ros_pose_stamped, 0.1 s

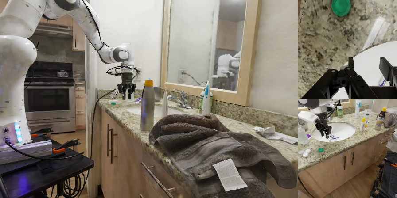R 648 6 50, -1 0 -100, 99 -12 -1, 47. Camera -217 -814 224, 80 59 -15, 60 -80 4
pose: {position: {x: 0.6475, y: 0.0055, z: 0.0496}, orientation: {x: -0.749, y: -0.663, z: 0.001, w: 0.004}}
gripper: {position: 0.0474}

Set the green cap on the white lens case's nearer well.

pose: {position: {x: 0.6332, y: 0.0468, z: 0.0636}, orientation: {x: -0.728, y: -0.686, z: 0.001, w: -0.001}}
gripper: {position: 0.0476}
